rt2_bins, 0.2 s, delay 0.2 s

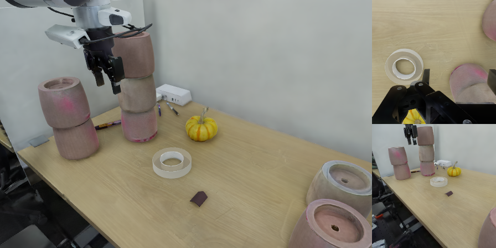R 462 187 283, 3 1 -100, 8 100 1, 76. Camera 76 -368 556, 69 50 -52, 59 -81 0

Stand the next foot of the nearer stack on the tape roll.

0 122 150 131 127 129 132 36
